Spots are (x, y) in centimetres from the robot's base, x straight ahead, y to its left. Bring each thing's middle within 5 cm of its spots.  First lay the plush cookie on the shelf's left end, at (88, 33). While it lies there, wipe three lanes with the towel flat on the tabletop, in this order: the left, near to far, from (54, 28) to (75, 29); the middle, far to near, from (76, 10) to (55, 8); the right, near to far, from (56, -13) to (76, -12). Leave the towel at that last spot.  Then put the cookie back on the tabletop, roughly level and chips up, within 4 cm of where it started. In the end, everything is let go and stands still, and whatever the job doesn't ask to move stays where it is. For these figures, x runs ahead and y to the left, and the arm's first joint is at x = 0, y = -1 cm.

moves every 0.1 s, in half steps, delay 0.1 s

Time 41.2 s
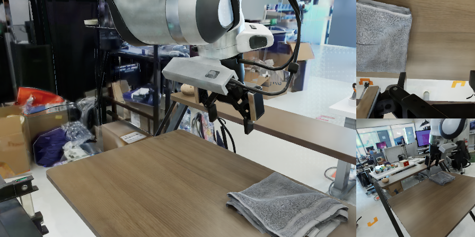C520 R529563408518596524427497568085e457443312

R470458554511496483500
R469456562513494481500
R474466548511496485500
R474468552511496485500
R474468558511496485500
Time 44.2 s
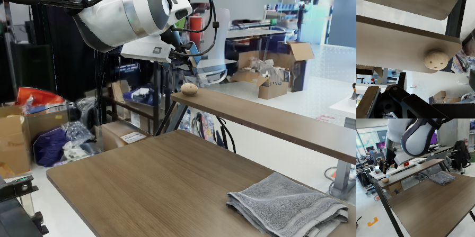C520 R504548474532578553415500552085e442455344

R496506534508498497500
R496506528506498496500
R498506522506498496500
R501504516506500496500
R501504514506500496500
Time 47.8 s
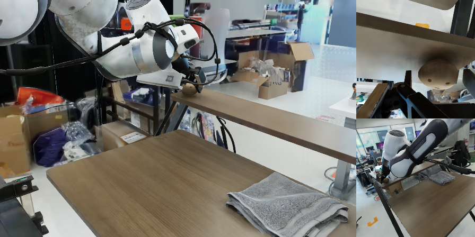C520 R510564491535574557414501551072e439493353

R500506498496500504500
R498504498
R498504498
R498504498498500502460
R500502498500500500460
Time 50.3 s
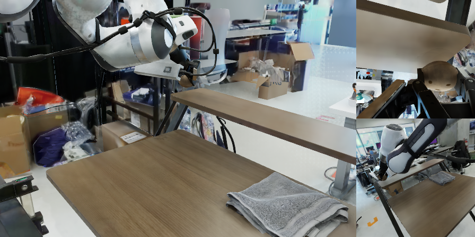C520 R508557491534574558414500551042e439485353

R440500365492502505490
R426526356489502507490
R418534356491504509490
R418524364493506510490
R432508387495506508490
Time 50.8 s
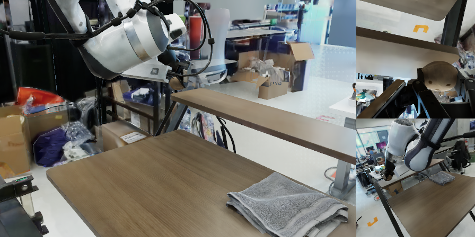C520 R501558478535574557414502551042e439464350

R432508395493508508490
R429514399495512508490
R423524398495514508490
R434518411495512508490
R436520413497512510490
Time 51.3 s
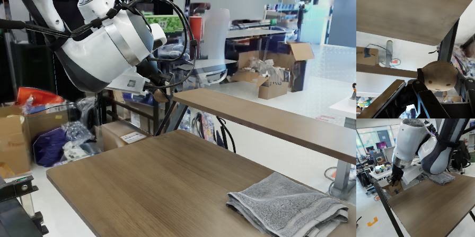C520 R490564465537576553416503554042e426454354

R438522411497514512490
R435530405499514512490
R444524416499512510490
R442528418499514510490
R442536418499514510490
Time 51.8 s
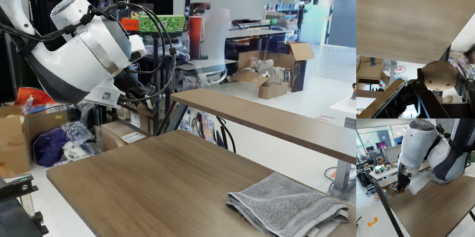C520 R480570455538578549418503558042e411452358

R440544415499516510490
R442554418499514510490
R446560422499514510490e441514514
R457566433501510508490
R466564439502508506490
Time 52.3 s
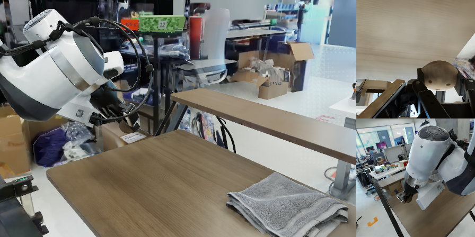C520 R469580446539581545423502563042e399454362

R481546453
R491540461
R496532468
R498530472
R498526474
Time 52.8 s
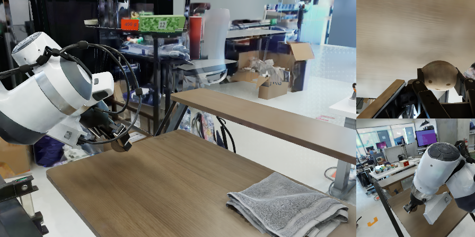C520 R465590441539581543424502565042e394461365

R498520478e506512504
R499516482e508510503
R497514484
R495516484504500504490
R497516484504500504490
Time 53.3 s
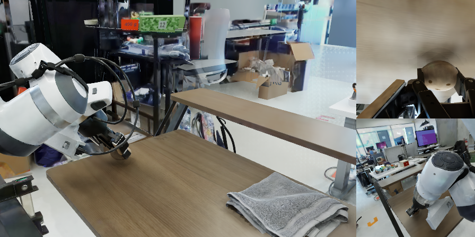C520 R464595439540581543424503565042e393465366

R499514486506500504490
R499510488506500504490
R501504490506500504490
R501500492
R501498492
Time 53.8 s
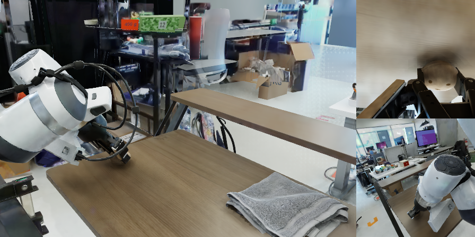C520 R464597438539581543424502565042e393467366

R501498490
R501500488
R501500488500502502531
R499500490498500502531
R496498494498500500531
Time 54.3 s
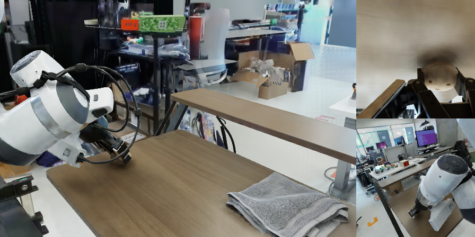C520 R465597438538581545424500565046e394467366

R494498496498500500521
R496496498500500500511
R496494500
R498494500
R498494500
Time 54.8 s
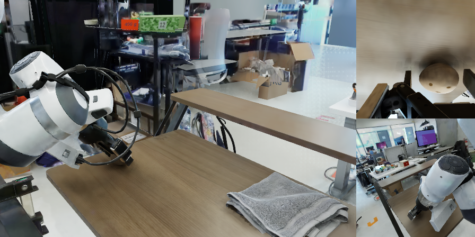C520 R464598437538581545424500565072e394467366

R498494500
R498496500
hold
hold
hold
hold
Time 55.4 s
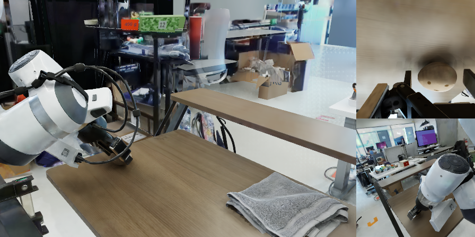C520 R464597437538581545424500565072e393466366

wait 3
R495482490498500500517
R487466481498500500517
R474438466498500500514
R461416455
R456394451
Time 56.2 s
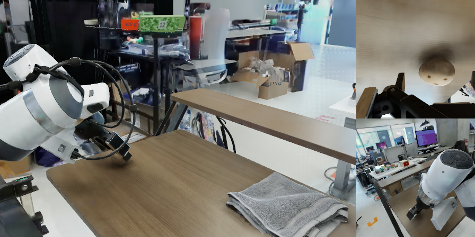C520 R463593435539581544424500565089e391462365

R452380448
R459380455
R467386461
R478408468
R488428477e512416445
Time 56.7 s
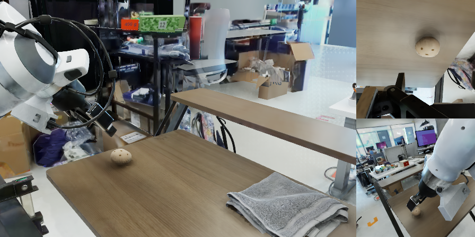C520 R456573429539580546424500565089e384445357

R493454483
R499474492
R498488498
R500494502
R504496504
